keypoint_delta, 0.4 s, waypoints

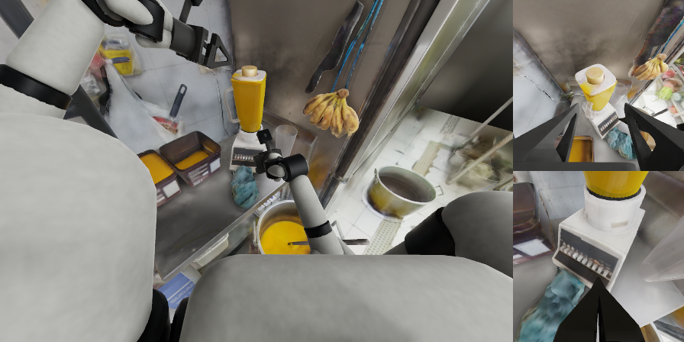R 18 439 491, -34 56 75, 91 0 41, 0. L -98 108 526, 62 46 64, 71 1 -70, 69. Base. Camera 544, 1 72 69, 100 -1 0

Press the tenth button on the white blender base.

R502507505500502499500502499 L500500500504501496497501503 B500500500
